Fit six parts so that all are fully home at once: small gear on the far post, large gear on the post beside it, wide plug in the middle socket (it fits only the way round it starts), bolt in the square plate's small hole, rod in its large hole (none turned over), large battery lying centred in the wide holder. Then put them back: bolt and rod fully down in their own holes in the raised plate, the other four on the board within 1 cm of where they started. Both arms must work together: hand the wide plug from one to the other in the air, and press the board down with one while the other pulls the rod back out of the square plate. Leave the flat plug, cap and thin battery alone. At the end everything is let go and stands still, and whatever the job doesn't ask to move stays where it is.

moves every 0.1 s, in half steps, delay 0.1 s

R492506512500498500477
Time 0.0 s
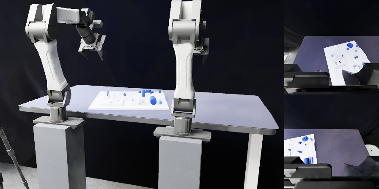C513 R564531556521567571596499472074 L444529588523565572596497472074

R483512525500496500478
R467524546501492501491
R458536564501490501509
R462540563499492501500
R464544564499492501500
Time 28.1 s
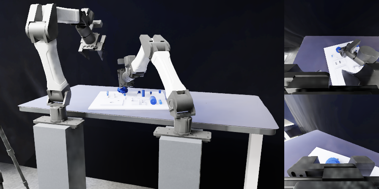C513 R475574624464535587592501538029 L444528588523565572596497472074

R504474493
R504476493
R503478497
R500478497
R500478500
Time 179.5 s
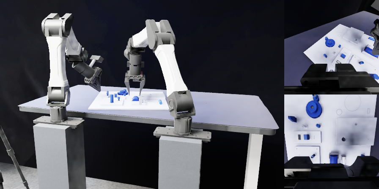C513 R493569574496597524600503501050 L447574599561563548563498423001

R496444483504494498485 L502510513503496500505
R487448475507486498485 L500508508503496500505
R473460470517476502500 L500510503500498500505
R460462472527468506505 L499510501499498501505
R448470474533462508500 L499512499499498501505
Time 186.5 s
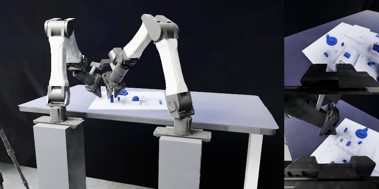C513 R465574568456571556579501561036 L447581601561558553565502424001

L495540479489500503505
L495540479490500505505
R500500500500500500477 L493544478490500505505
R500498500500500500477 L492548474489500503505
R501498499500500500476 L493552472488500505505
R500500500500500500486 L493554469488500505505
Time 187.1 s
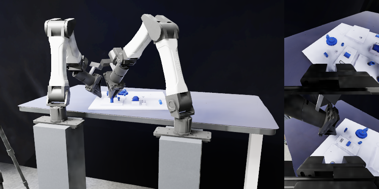C513 R465574568456571555579501562013 L447581601562557554564502424001

R500494500500500500487 L493554469486498506505
R499486501500500500487 L493554469486498506505
R497478503 L493554469485498508505
R497472503 L493554469483498507505
R499452501 L493554469482498508505
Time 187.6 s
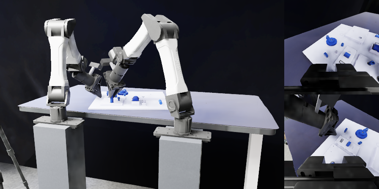C513 R465573568456571555579501562013 L447581601563555555564503423001

R499434501 L493554469482498508505
R518416510501504501490 L493554469482498508505
R536408517499510499490 L493554469482498508505
R546422512497510497490 L493554469482498508505
R569450522493516496490 L493554469482498508505
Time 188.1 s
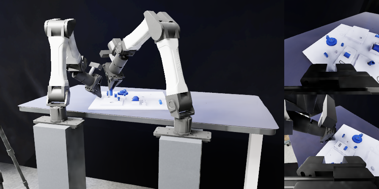C513 R465560573456569557580501560013 L447581601563555555564503423001

R586482524490520493490 L493554469482498508505
R596500528485522492490 L493554469482498508505
R575504519488518495490 L493554469482498508505
R566502522490516496490 L493554469482498508505
R566506525488518495490 L493554469482498508505
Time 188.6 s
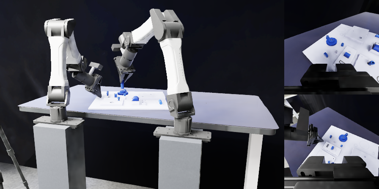C513 R479557580466572560587501549013 L447581601563555555564503423001

R577508534487520494490 L493554469482498508505
R567514528488518495490 L493554469482498508505
R571524526486518495490 L493554469482498508505
R571528523484518494490 L493554469482498508505
R577524531484520494490 L493554469482498508505
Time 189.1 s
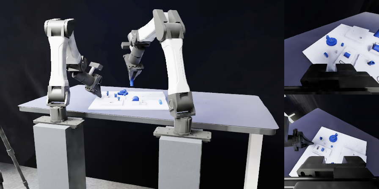C513 R491555588473574562592501539013 L447581601563555555564503423001

R562520521486516495490 L493554469482498508505
R555530514487514496490 L493554469482498508505
R543540506487512496490 L493554469482498508505
R541548508487512496490 L493554469482498508505
R534542507489510498490 L493554469482498508505
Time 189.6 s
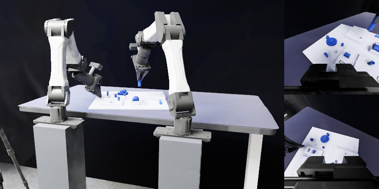C513 R500558594480576561595501531013 L447581601563555555564503423001

R529538504491508498490 L493554469482498508505
R517534502494506497490 L493554469482498508505
R510534501 L493554469482498508505
R510538501 L493554469482498508505
R510542498 L493554469482498508505
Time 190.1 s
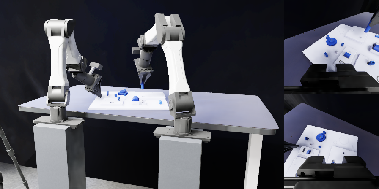C513 R503561595482577561596500529013 L447581601563555555564503423001

R511540494494502500490 L493554469482498508505
R512544492493502499490 L493554469482498508505
R512546492493504499490 L493556469482498508505
R512546495493504499490 L493554469482498508505
R512542492493504499490 L493554469482498508505
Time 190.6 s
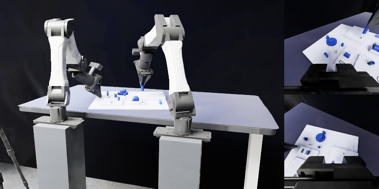C513 R503564596482577561596500528013 L447581601563555555564503423001

R512536492493502499490 L493554469482498508505
R512532492493502499490 L493554469482498508505
R512530492493502499490 L493554469482498508505
R512530492493504499490 L493554469482498508505
R511530491494504497490 L493554469482498508505
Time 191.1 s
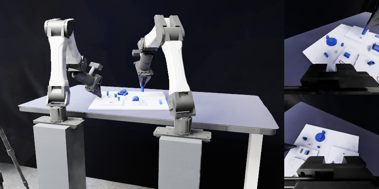C513 R503565596482577561596500528013 L447581601563555555564503423001

R511528491494502497490 L493554469482498508505
R507520493 L493554469482498508505
R504508498 L493554469482498508505
L493554469482498508505
L493554469482498508505
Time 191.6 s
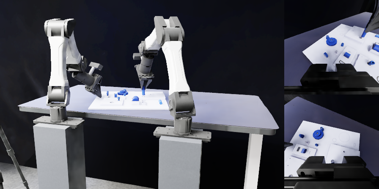C513 R504569595483579559596500527013 L447581601563555555564503423001

R499496499 L493554469482498508505
R499496499 L493554469482498508505
L493554469482498508505
R499496499 L493554469482498508505
R497496500 L493554469482498508505
R499496501 L493554469482498508505
R499494501 L493554469482498508505
R499494501 L493554469482498508505
R499496501 L493554469482498508505
R499496501 L493554469482498508505
R499496501 L493554469482498508505
R499496501 L493554469482498508505
R499496501 L493554469482498508505
R499496501 L493554469482498508505
R499500501 L494542473485498505505
R500506503 L495528479488500505505
R500510503 L498512485492500503505
R499514501 L500494492496500502505
R499520499 L501474496497500500505
R498524496 L501452499500500500505
R498522496 L507424501503496500505
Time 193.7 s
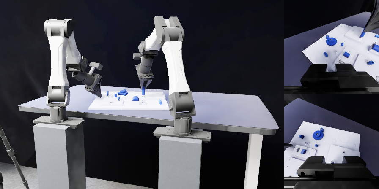C513 R504569595483578560596500527013 L447580601563556554564502424001

R498518496 L511406499504490498505
R500516497 L511426497501490499505
R499516499 L518462489497476497533
R500518500 L523498483494464495533
R499518501 L532514480493454493521
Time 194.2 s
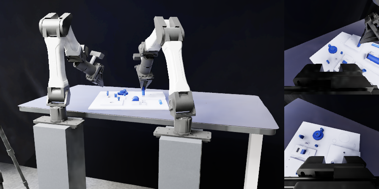C513 R504569596483578560596500527013 L451566601559552562570506429034

R499516504 L530512481500448492500
R497514506 L525500496505442491500
R498508509 L521492503509438490500
R498504509 L519488506512436489500
R498504511 L514490505512436489500
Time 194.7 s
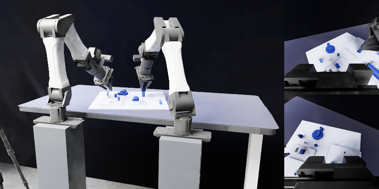C513 R504571596483578560596500527013 L461569597542551575586503450034

R498504509 L511492502511436488500
R496504507 L506496503509440490500
R496504504 L497504503507450493500
R496504504 L493510502504456496500
R499502504 L494508503503462497500
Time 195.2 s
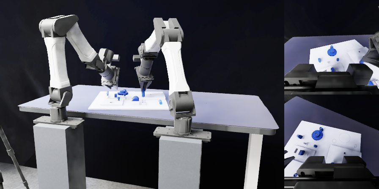C513 R504572597483579559596500527013 L466568596520545587597502477034

L501502501504466496500
R499494501 L503498506504476496500
R499494501 L503496506504476496500
R499496501 L504498504503476497500
R499496501 L509500502503480497500
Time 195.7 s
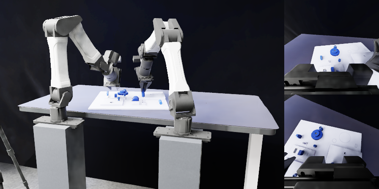C513 R504572597483579559596500527013 L467569595508543590600500491034

R499496501 L506502500501482499500
R500496503 L497506500499486501500
R500496503 L494506500497490503500
L494506500497494503500
L496506499
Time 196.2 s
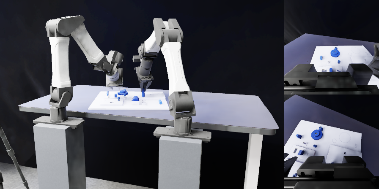C513 R504572597483579559596500527013 L468568595502541591600498498034

L497506500
L500506500
L500504500
hold
hold
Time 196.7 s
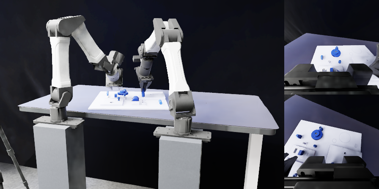C513 R504572597483579559596500527013 L468569595501542591600500499034

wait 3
R500498500504500501490 L500508503
L499518504
R501500499506500503490 L499526507
R500500497509500502490 L498530509
R501500496510500504490 L498526509503500497500
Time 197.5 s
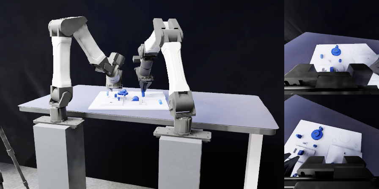C513 R504573597483579559596500527013 L468572596500543590600501499034

R501494496510500504490 L497526506
R501494496510500504490 L494524503
R500492494509500502490 L493524502
R500492494509500502490 L494522500
R501492493510500504490 L494520500
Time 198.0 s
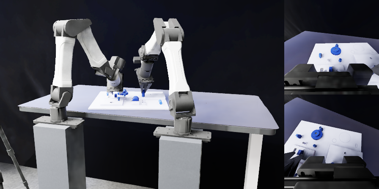C513 R504574596482576562596500527013 L469576597500543590600500500034

R501494493510500504490 L493516499
R502496491511500502490 L493512499
R502496491510500504490 L493510499
R502500491510500504490 L493510496
R502498491506500503490 L493510496
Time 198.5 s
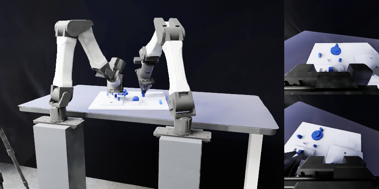C513 R504574596481572567596500527013 L469577597500542591600499500034

R501498493 L493510496
R501498493 L494508497
R501498493 L499504499
R501498493
R501498493
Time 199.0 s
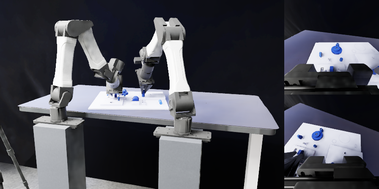C513 R504574596481571568596500527013 L468578597501542591600499500034

R501498493
R500498494
R500500494
R500500494
R501500493
R500500494
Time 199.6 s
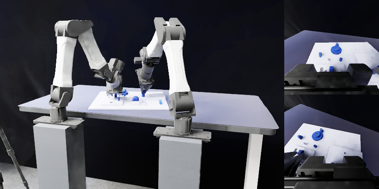C513 R504574596481570569596500527013 L468578597501542591600499499034

R500502494
R501504496
R501504496
R501504496
R501504496
R501504496
R501504496
R501504496
R501504496
R500504497
R500504497
R500504497
R500504497
R501504499 L499500499500498500476
R500504500 L499502499500498500476
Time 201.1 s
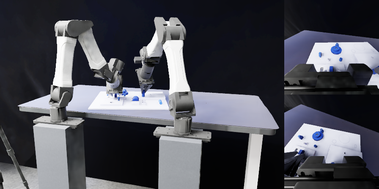C513 R504574596480570569596500527013 L468578597501542591600499499022

R499504501 L499502499500498500479
R497504503 L500502500500500500492
R500504503 L503494500500500500492
R500504503 L504488501500502500492
R500506503499500499523 L506482503
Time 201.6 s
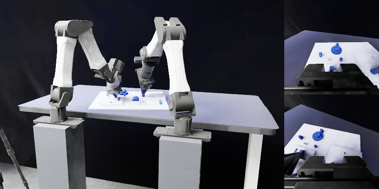C513 R504573596481570568596500527013 L468578597501542591600499499010

R497506503499500499523 L504474504
R499496501500500500522 L506468503
R499478510 L507460504
R498458514509500502500 L507458504
R495444517510500501500 L509460505
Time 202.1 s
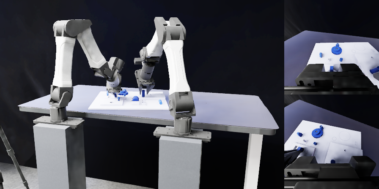C513 R505575593481574565596500527036 L467576597500543590600500499009

R495436517511500502500 L509464505
R497440519513500504500 L509468508
R499442516513500504500 L510468509504502496492
R497446516513500504500 L512466511505502494492
R497446516514500502500 L513468512505502494492
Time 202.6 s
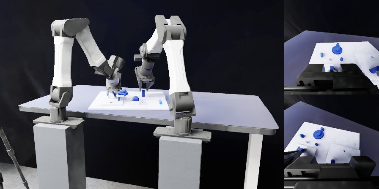C513 R505570593481575564596501527036 L467575596500545589600502499009

R497444519514500502500 L515468511505502494492
R497446519514500502500 L516466512507502493492
R497444521514500502500 L515470511505502494492
R497446519514500502500 L509480508504500496492
R497452519514500502500 L506494503
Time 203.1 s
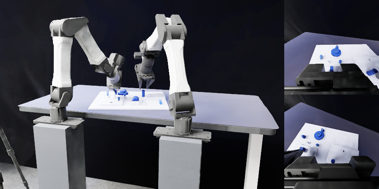C513 R505567593481575564596501527036 L468571598501542591600499499009

R497456519514500502500
R498460520514502502500 L497506497
R498462520516502503500 L499504499
R498462520516500503500 L499504499
R498462520516500503500
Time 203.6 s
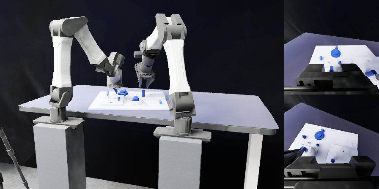C513 R505566593481575564596501527036 L468571598501542591600499499009

R497464519514500502500
R497474519513500501500
R498486514508500500500
R499494510
R500500506
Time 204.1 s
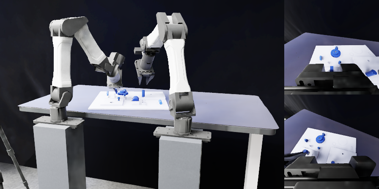C513 R504561595480570568596501527036 L468571598501542591600499499009

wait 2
R503504500
R501506499
R501506499
R501506499
R501506499
R501506499
R501506499
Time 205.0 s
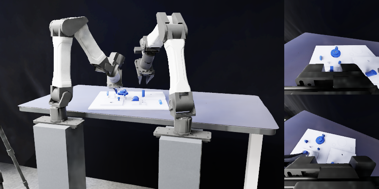C513 R504561596480570569596500527036 L468571598501542591600499499009

R500504497
R500504497
R500506497
R501504499
R501504499
R501504499 L500486500
R500504497 L500470500
R499504499 L503458497500514500492
R500504497 L508440500503526497492
R500504497499496501500 L518440498504540496492
R498502496500490503500 L520456496504550498492
R495502493502480504500 L522480488500558503492
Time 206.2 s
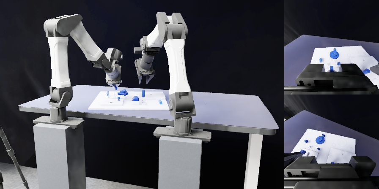C513 R504561596480570569596500528036 L469564598512542590599498488009

R494500489503470506500 L525492482500562503492
R494498486506462508500 L529486483501564501492
R493494483508454510500 L533474484506566500492
R489484482512450511500 L535468485508566497492
R484472485515446513500 L535468483508568497492
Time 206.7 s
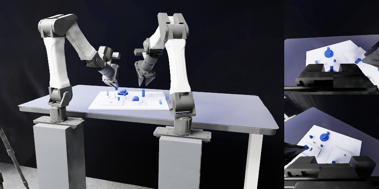C513 R504564594464570562588503547036 L470565596538545581591499458009

R482468484518444513500 L534472480507568498492
R481468483516444515500 L534472477507568498492
R482470481516444515500 L534470477507568498492
R482472478515444513500 L533468478507568498492
R482474475513442512500 L533466481508568497492
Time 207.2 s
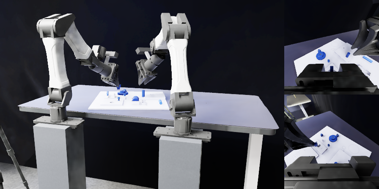C513 R502561592441562552569505572036 L472563594563544564572498430009

R482476475512442514500 L531474477506566497492
R482482478511442512500 L530482473503566500492
R485494475508444512500 L527484470503566500492
R486506471503444511500 L525482472503566500492
R488510465501444511500 L521482471503566497492
